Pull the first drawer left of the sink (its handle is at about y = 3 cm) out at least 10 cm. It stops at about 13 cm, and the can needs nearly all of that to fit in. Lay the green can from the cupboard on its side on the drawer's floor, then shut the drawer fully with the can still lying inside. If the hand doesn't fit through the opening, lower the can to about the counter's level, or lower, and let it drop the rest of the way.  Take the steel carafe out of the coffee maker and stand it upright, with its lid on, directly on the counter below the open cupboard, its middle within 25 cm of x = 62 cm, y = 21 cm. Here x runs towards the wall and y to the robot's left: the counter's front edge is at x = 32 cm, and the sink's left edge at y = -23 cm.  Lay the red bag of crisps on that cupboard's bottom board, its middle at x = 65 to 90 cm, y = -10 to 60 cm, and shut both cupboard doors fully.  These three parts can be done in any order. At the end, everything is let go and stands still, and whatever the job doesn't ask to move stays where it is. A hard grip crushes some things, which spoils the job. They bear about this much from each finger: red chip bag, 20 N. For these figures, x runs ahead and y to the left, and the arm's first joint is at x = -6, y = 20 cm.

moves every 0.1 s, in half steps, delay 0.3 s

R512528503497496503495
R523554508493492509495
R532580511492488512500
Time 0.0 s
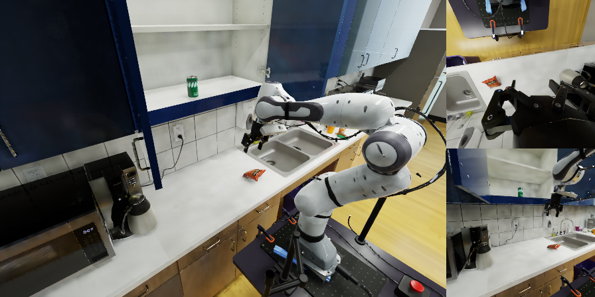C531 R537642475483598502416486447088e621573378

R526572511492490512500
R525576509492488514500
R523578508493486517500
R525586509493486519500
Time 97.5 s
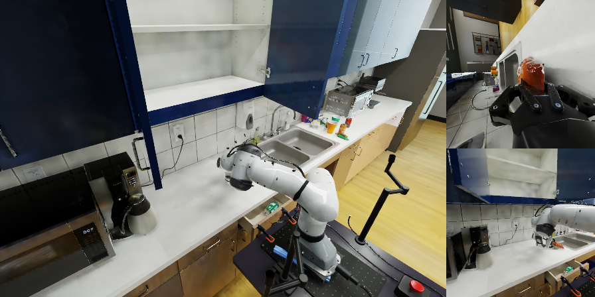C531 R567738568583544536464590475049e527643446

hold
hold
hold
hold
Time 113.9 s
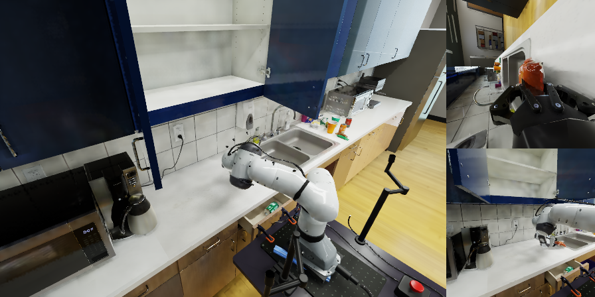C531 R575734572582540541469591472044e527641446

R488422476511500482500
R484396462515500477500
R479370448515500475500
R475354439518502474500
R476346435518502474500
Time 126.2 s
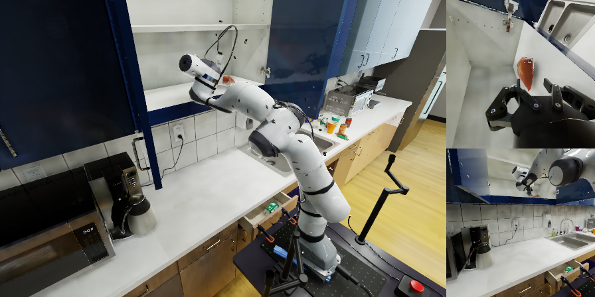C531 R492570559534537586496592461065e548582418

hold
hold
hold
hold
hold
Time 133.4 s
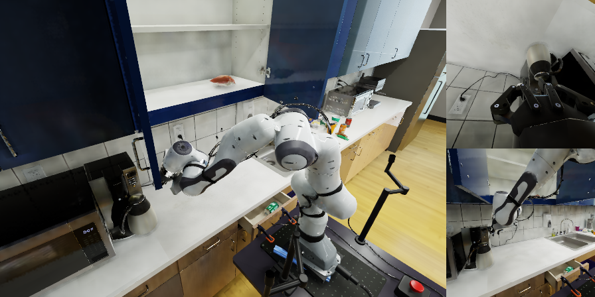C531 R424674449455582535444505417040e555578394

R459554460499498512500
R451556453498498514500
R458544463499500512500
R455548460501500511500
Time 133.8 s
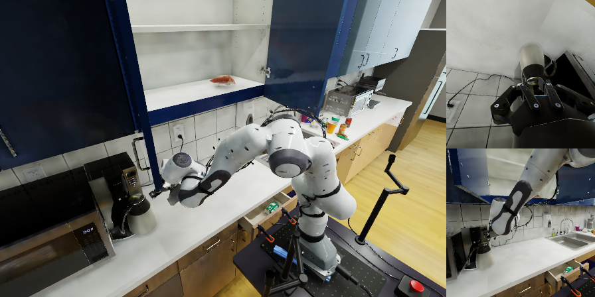C531 R419683442450580533446501416040e549582391

R451548459503500511500
R443552453503500511500
R455542460504500509500
R452544457504500509500
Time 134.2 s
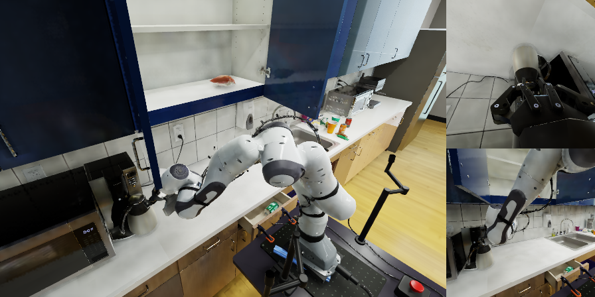C531 R413690435446578532448499415040e543588388

R449544453506500510500
R442548447506500510500
R452538456506500508500
R447542460506500508500
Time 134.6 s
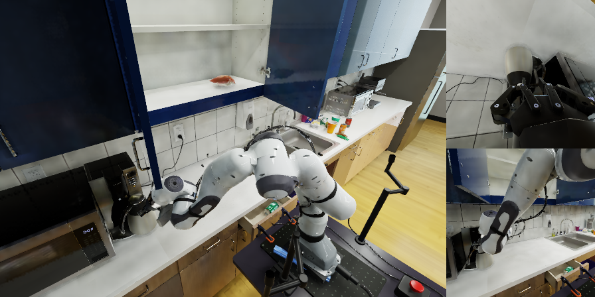C531 R406697429444576533448499414040e538596383

R445540466506500508500
R442538469506500508500
R451534476507500506500
R453528489505502505500
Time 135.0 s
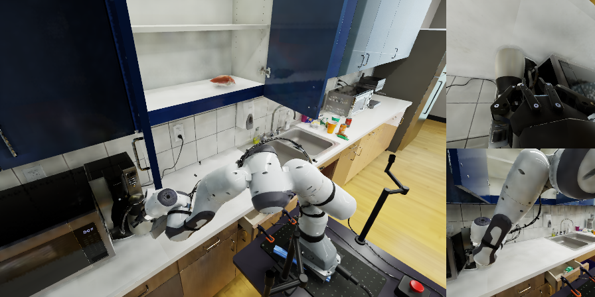C531 R399704421442574534449499414040e533605378

R458522501
R460518510
R465514513
R470512510
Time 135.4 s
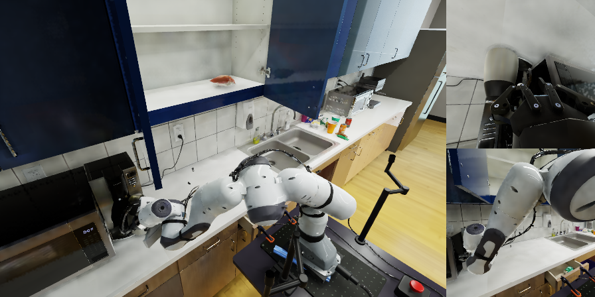C531 R392709416439572535450500413040e529614376

R476512506
R481512501
R482512499
R484514500
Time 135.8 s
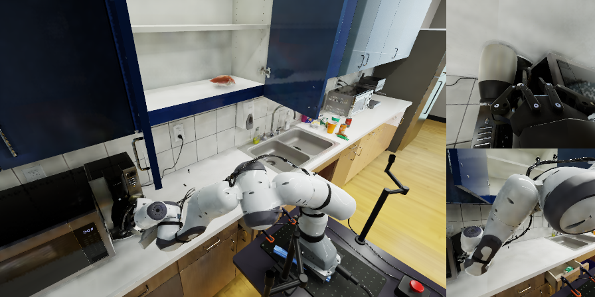C531 R387711418439571536450501414040e527619377

R488512499
R492510500
R498506499
R501504498
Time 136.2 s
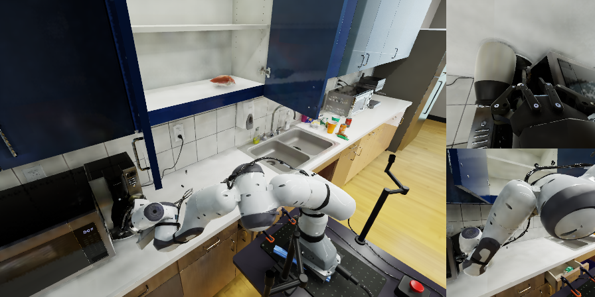C531 R384712418439570536450501414040e525622378

R503504497
R505504497
R505504497
R504502499
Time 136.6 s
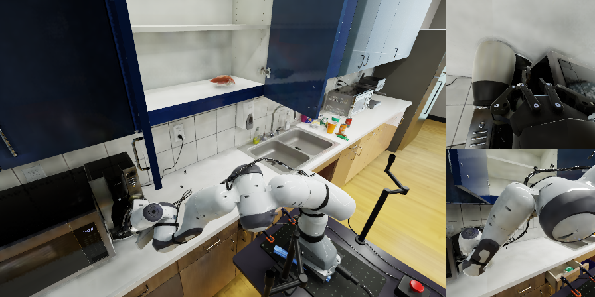C531 R383713418439570536450501414040e525624379

hold
hold
hold
R493516510500490500500
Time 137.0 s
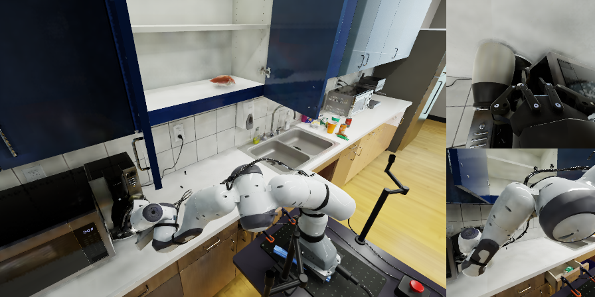C531 R383713418439571536449500414040e524624379

R484532519500482500500
R483530518502482501500
R473526522504484501500
R469522516505488504500
R465522507505490504500
R470518502505490504500
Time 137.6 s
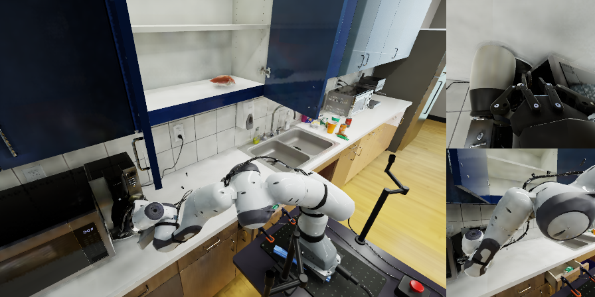C531 R383718420439572533452499412040e523625383

R472518503506490502500
R476516504506492502500
R478514506506492502500
R478516506506494500500
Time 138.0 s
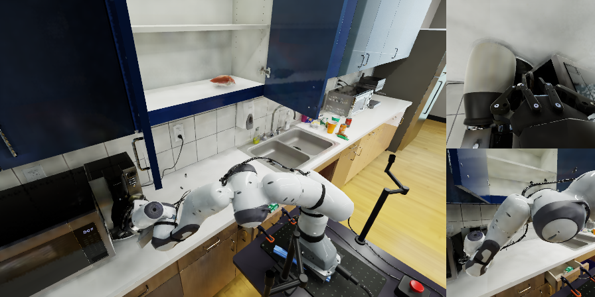C531 R380720422438572531453498412040e521628386

R479518507506494500500
R479518507506494500500
R484516504506494500500
R487512503506494500500
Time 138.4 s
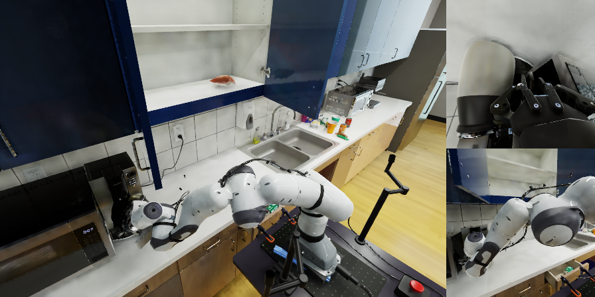C531 R378722423437572531454497411040e520632388

R492508500506494500500
R494506498506494500500
R496504499507494498500
R496504499507494498500
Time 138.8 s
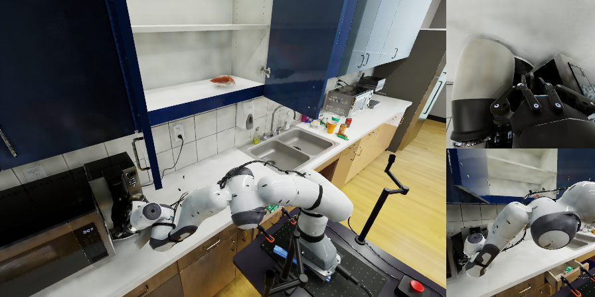C531 R376724423437571531454498411040e519634390

R498504501504496499500
R497504503
R499502504
hold
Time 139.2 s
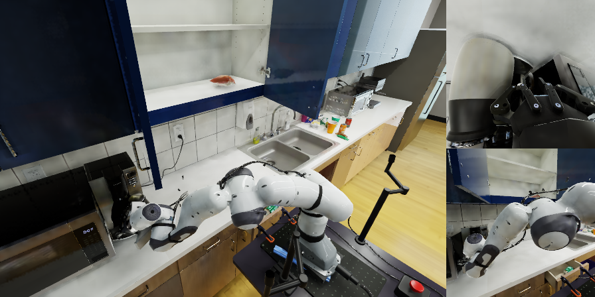C531 R376724423437571531455499411040e519635390

hold
hold
hold
hold
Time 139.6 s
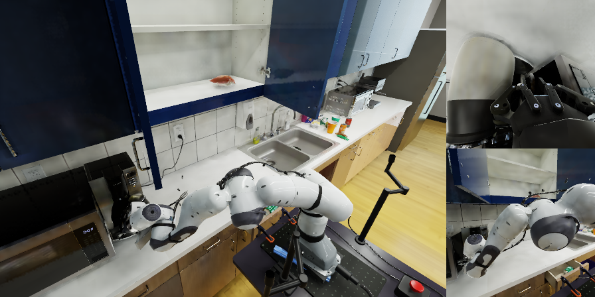C531 R375724424437571531456500410040e519636390

hold
R501500498500500500460
R501500498500500500460
R501500498500500500463
R501500498500500500473
R501500498500500500484
R501500498500500500487
